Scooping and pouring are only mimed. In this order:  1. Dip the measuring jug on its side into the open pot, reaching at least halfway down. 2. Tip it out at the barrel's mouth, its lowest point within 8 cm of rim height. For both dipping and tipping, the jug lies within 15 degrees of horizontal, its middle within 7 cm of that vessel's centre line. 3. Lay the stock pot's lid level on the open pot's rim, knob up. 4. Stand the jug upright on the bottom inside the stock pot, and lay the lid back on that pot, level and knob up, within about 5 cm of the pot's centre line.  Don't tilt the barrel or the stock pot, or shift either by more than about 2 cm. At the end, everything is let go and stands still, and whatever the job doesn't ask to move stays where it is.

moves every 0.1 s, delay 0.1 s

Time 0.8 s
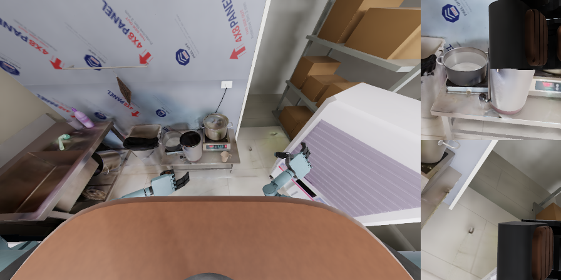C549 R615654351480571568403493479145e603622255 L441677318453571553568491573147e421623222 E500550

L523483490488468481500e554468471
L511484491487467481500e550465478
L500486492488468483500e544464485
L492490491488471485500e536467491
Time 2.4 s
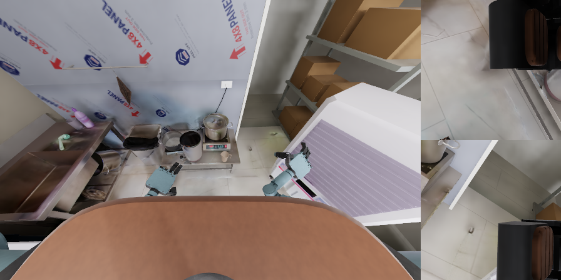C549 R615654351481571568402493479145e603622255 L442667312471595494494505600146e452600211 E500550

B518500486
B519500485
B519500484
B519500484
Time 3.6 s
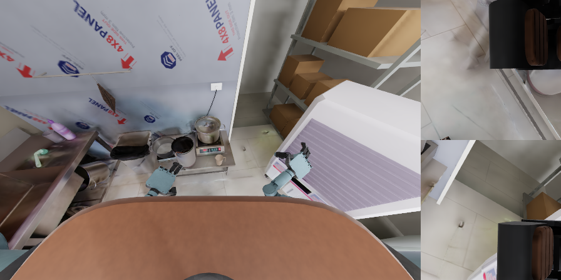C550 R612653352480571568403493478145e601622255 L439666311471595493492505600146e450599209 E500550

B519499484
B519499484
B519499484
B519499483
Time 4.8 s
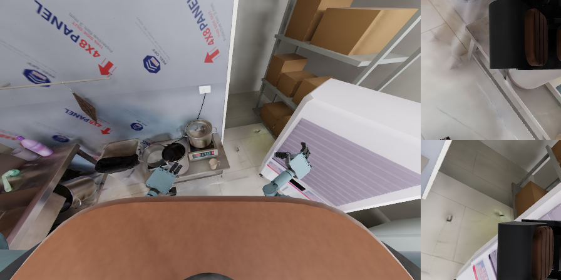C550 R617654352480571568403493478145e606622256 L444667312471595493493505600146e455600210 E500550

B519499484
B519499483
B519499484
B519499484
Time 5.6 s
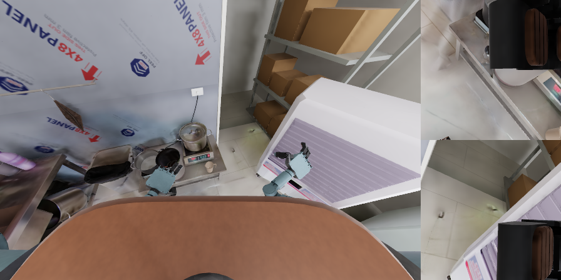C550 R612653351481571568402493479145e600621254 L439666312471595494493505600146e450599210 E500550

B519499483
B519500484
B519500484
B519500484
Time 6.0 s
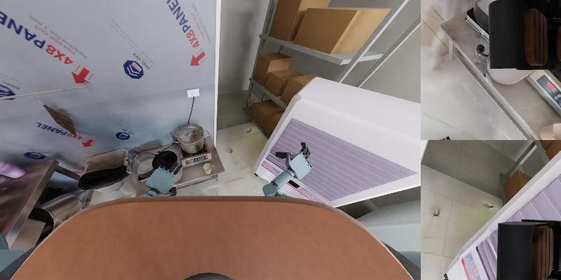C550 R615654349481571568402493479145e603623253 L442667311471595494494505600146e452600209 E500550

B519499484
B519499484
B519499484
B519499484
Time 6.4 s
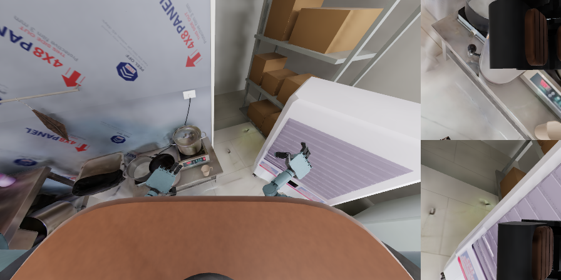C550 R615656347481571568402493480145e602624251 L442669310471595494494505600146e451602208 E500550

B519499484
B519499484
B519500484
B519500484
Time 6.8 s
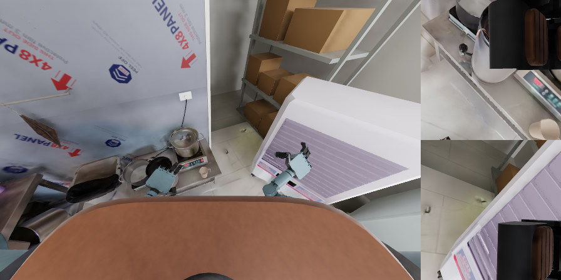C550 R615651348480571568403493479145e604619251 L443664308471595493493505600146e453597206 E500550

B519500484
B519499483
B519499483
B520499484
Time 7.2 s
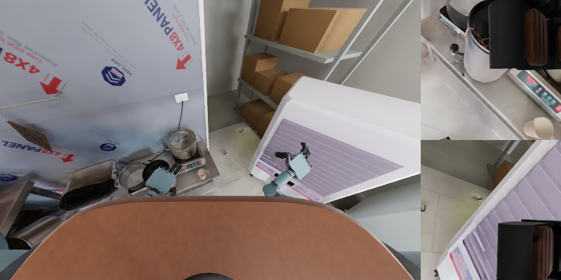C550 R615653350480571568402493479145e603622254 L442666311471595494493505600146e453599209 E500550

B520499484
B520500484
B519500484
B519500484
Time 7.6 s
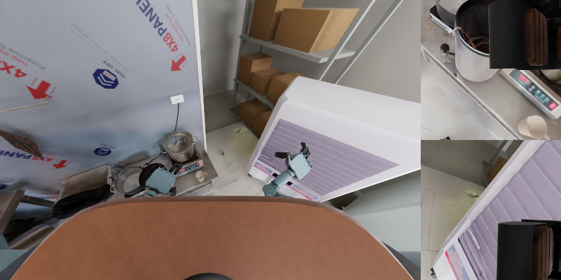C550 R617656349481571568402493480145e605625253 L444669311471595494494505600146e454602209 E500550

B519499484
B519499484
B519499484
B519500484
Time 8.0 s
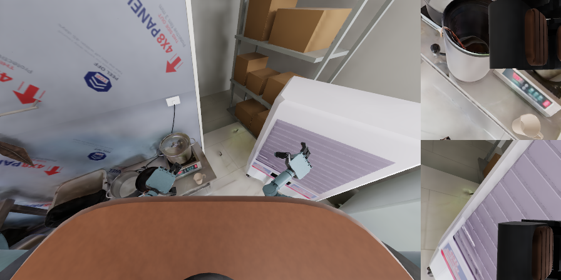C550 R612652348481571568402493480145e599621252 L439665311471595494494505600146e448599209 E500550

B519500483
B519500483
B519499483
B519499484
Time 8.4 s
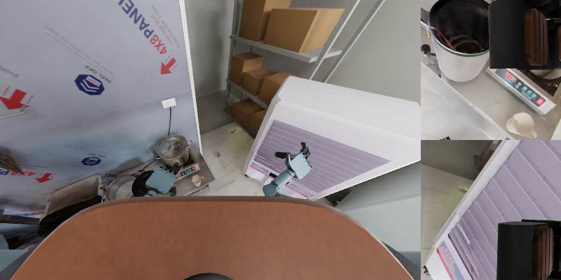C551 R614657347481571568402493480145e602626251 L441670309471595494494505600146e450603207 E500550

B519499484
B520500484
B520500484
B520500484
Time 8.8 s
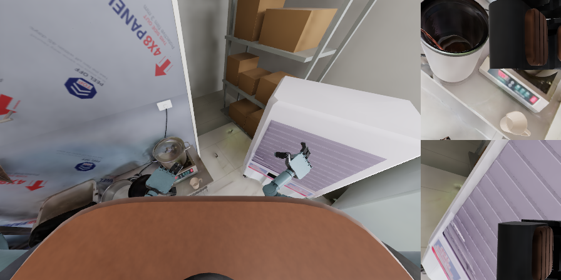C549 R613655357480571568403493478145e602624260 L440668316471595493493505600146e451601214 E500550

B519500484
B519499484
B519499484
B519499484
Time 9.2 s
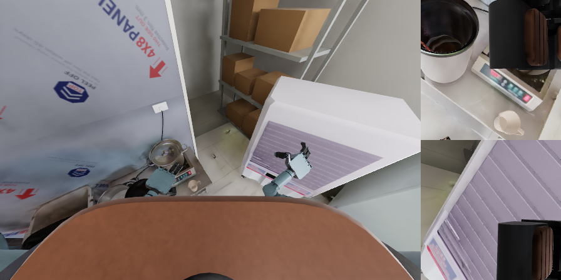C550 R614654347481571568402493479145e602622251 L441667309471595494494505600146e450600207 E500550

B519500484
B519500484
B519500484
B519500484
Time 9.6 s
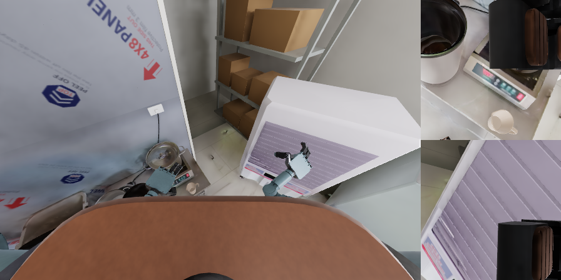C550 R616654348481571568402493479145e604623252 L443667310471595494494505600146e453600208 E500550

B520500483
B520500483
B520499484
B519499484
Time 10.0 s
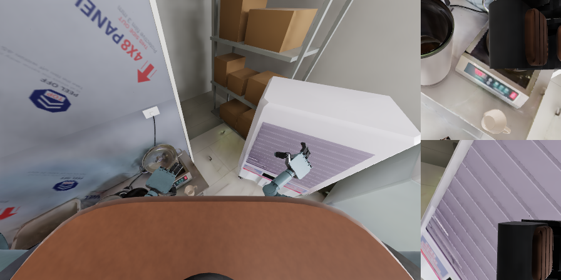C550 R616652349481571568402493480145e604621253 L443665312471595494494505600146e452599210 E500550

B519499484
B519500484
B519500483
B519500483
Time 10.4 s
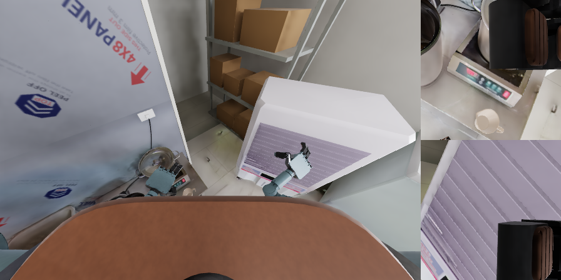C550 R619654355479571568403493477145e609622258 L447667313471595493492505600146e459600211 E500550

B519500484
B519500484
B519500484
B520500484
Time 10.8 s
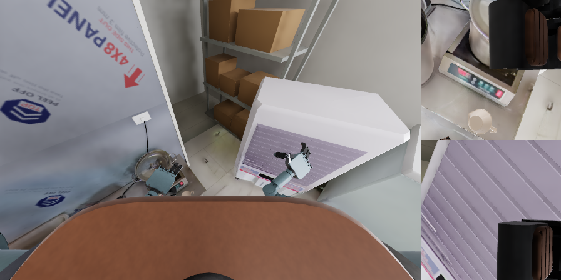C550 R613656350481571568402493479145e602625254 L440669312471595494494505600146e451602210 E500550

B520500484
B520500484
B519500484
B514500488
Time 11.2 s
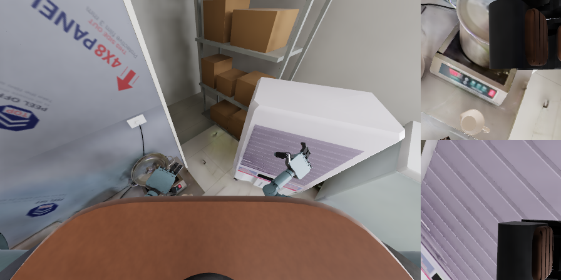C550 R616654354480571568403493478145e605623258 L444667314471595493493505600146e455600212 E500550

B509500492
hold
hold
hold
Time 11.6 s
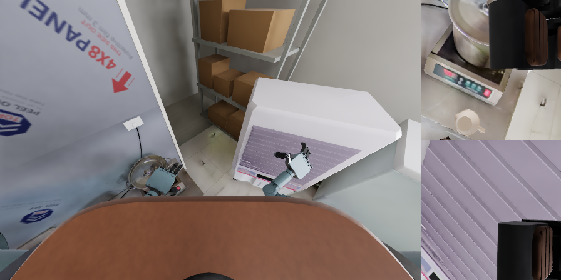C550 R614654349480571568403493478145e604623253 L442667309471595493492505600146e453600207 E500550

hold
hold
R500506500e500507500 L500507500e500507500
R500513500e500514500 L500514500e500514500
R500518500e499516500 L500518500e500516501
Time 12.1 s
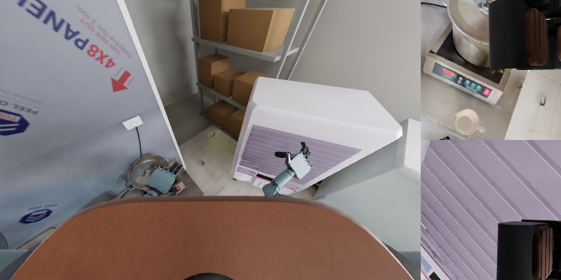C550 R614655350480570568403494478145e604624253 L442668309471595493492505600146e453602207 E500550

R500517500e499516500 L500517500e500516500
R500518500e500517500 L500517500e500517500
R500518500e500517500 L500518500e500517500
R500517500e500518500 L500518500e500518500
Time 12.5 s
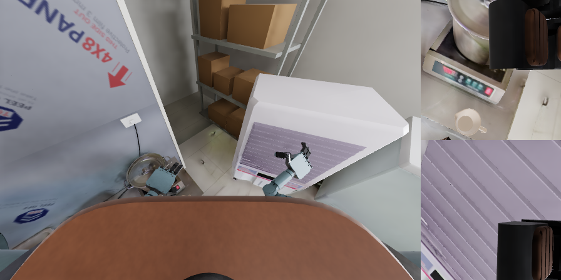C548 R617651354481570568402494479145e605620257 L444664314471595493493505600146e454597213 E500550

R500517500e501518500 L500517500e500517500
R500518500e500517500 L500518500e500517500
R500517500e500517500 L500518500e500517500
R500517500e500518500 L500517500e500517500
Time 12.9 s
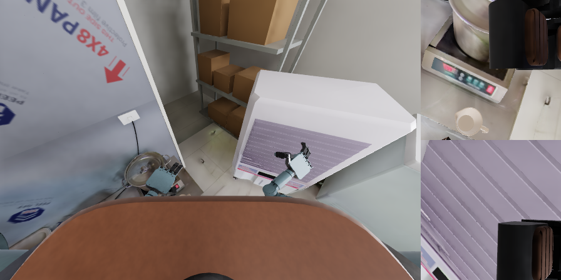C550 R614655350481570568402494479145e603623254 L441668311471595493494505600146e452601209 E500550

R500518500e500518500 L500517500e500517500
R500518500e500518500 L500518500e500517500
R500517500e500518500 L500518500e500517500
R500517500e500517500 L500517500e500517500
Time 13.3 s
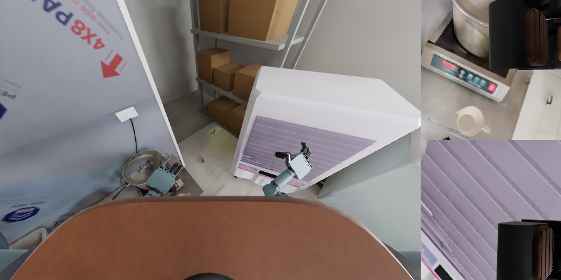C550 R614654351481571568402494479145e602623255 L441668312471595493493505600146e451601210 E500550

R500518500e500517500 L500517500e500517499
R500518500e500518500 L500518500e500517500
R500518500e500518500 L500518500e500517500
R500517500e500518500 L500518500e500517499
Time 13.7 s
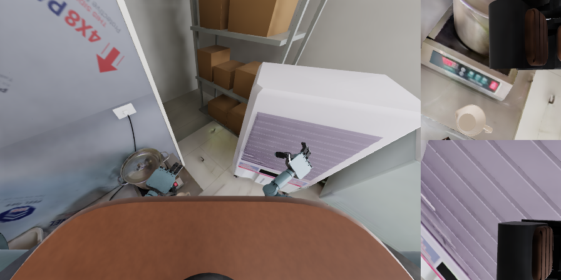C550 R615655348480570568403494478145e604624252 L443669308471595493493505600146e454602206 E500550

R500517500e500518500 L500517500e500517499
R499517500e500517500 L500517500e500517500
R500517500e500517500 L500518500e500517500
R500518500e500518500 L500518500e500517500
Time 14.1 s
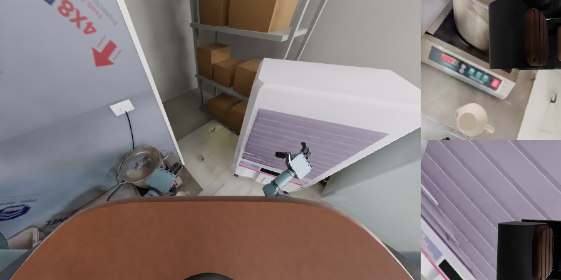C550 R614652351481570568403494479145e603621254 L441666311471595493493505600146e452599209 E500550

R499518500e500518500 L500517500e500517500
R500517500e500518500 L500517500e500517499
R500517500e500517500 L500518500e500517500
R500518500e500517500 L500518500e500517500
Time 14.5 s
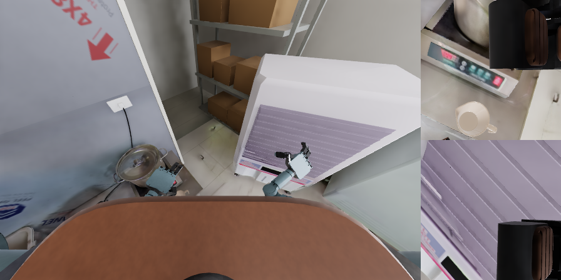C550 R613656349481571568402494479145e601625253 L439669311471595494494505600146e450602209 E500550

R500518500e500518500 L500517500e500517499
R500517500e501518500 L500517500e500517499
R500517500e500517500 L500517500e500517500
R500518500e500517500 L500518499e500517500
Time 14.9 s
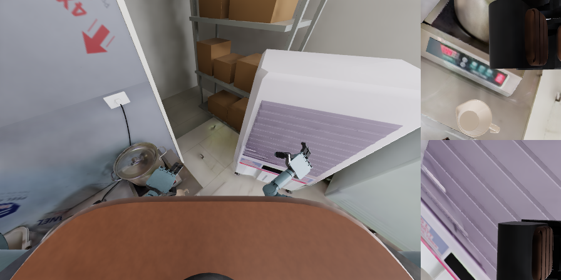C550 R617652351479571568403494477145e608621255 L445666309471596493491505600146e458599207 E500550

R500518500e500518500 L500518500e500517500
R500517500e500518500 L500518500e500518500
R500517500e500518500 L500517500e500517500
R500518500e500517500 L500517500e500517500
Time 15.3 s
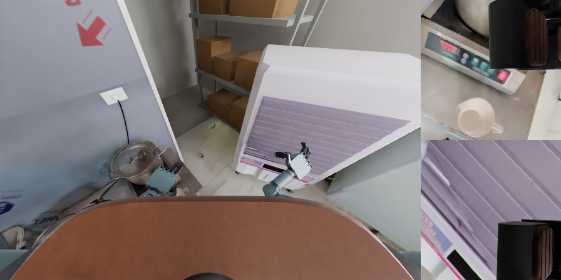C550 R615654351480570568403494478145e605623255 L443668310471595493492505600146e454601208 E500550

R500518500e500517500 L500518500e500517500
R499517500e500518500 L500518500e500517500
R499517500e500518500 L500517500e500517499
R500518500e500518500 L500517500e500517499
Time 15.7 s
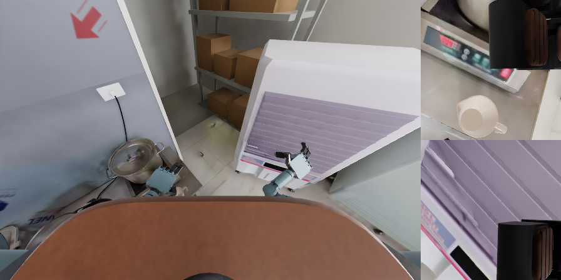C550 R616658351480570568403494478145e605626255 L444671311471595493493505600146e455604209 E500550

R500518500e500517500 L500518500e500517500
R500517500e500517500 L500518500e500517500
R500517500e500518500 L500517500e500517500
R500518500e500518500 L500517500e500517499
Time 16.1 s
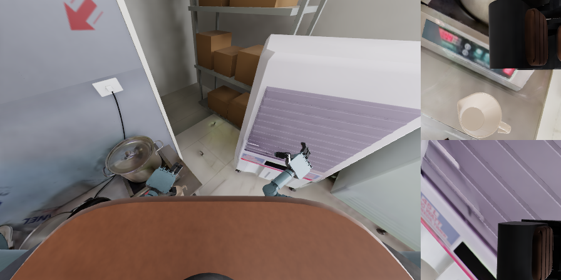C551 R614658346480570568402494479145e603626249 L441671306471596493493505600146e452604205 E500550

R500518500e500518500 L500518500e500517500
R500517500e500517500 L500518500e500517500
R500517500e501517500 L500518500e500517500
R500517500e500518500 L500517500e500517499
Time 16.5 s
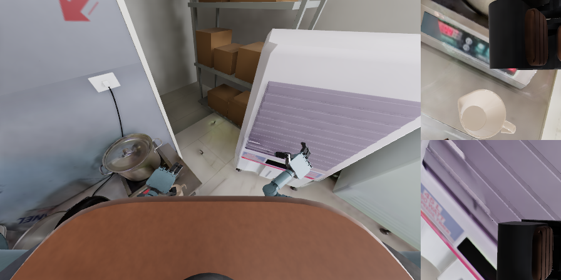C549 R618653353481571568402493479145e606622257 L445667315471595494493505600146e455600213 E500550

R500517500e500518500 L500517500e500517499
R500518500e500518500 L500518499e500517500
R500518500e500518500 L500518500e500517500
R500517500e500517500 L500518500e500517500
